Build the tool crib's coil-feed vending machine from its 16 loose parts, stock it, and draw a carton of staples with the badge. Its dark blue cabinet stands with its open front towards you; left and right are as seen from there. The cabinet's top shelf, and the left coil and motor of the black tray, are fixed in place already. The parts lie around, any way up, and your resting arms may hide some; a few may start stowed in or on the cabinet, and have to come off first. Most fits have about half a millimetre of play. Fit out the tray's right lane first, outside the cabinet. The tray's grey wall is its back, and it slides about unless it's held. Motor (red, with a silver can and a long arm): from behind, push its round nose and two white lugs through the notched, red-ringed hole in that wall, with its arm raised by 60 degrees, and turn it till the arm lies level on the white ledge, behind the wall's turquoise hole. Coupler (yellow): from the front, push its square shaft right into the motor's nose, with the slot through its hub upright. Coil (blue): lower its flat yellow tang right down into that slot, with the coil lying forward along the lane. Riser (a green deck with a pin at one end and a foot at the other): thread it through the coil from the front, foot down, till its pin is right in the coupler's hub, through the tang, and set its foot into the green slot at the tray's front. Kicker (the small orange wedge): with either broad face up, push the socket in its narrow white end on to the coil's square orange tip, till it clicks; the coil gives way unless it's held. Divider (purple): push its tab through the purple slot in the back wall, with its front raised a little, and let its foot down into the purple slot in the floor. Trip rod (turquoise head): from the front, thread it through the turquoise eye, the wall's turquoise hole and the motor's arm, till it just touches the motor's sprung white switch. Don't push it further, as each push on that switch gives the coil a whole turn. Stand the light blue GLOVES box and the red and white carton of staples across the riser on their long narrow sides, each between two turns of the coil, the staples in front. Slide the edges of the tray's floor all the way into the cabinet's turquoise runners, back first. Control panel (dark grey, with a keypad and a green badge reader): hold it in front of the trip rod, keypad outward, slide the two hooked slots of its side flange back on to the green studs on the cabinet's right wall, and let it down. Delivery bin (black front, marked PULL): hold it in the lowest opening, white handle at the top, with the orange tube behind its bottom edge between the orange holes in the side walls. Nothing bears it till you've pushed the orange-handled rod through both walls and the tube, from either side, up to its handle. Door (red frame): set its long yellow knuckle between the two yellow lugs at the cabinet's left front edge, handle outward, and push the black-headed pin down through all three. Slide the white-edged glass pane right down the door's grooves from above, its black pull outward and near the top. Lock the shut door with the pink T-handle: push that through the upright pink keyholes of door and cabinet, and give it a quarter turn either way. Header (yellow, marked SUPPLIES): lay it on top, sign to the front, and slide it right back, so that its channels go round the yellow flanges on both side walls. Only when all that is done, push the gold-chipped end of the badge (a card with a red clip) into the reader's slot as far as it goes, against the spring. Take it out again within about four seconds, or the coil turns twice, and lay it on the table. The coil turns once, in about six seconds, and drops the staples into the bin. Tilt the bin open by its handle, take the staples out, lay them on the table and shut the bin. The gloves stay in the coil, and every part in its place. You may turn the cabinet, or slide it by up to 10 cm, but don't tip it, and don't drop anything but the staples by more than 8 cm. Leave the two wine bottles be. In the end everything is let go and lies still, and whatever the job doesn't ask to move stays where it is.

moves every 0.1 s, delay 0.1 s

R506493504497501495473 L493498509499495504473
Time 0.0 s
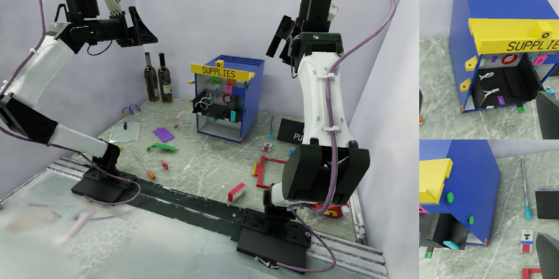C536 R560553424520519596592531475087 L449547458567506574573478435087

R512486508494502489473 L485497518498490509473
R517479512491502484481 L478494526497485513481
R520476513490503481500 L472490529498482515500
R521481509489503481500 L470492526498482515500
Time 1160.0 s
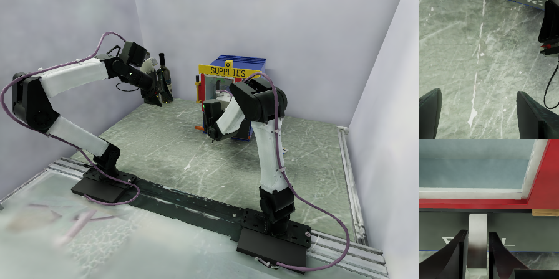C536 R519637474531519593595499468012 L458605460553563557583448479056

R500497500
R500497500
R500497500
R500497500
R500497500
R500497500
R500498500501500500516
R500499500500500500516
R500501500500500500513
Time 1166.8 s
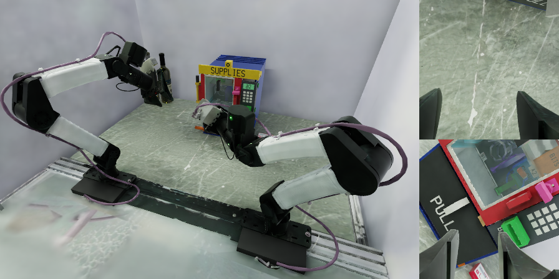C536 R511606430466499594558421520027 L458605460553563557583448479056

done
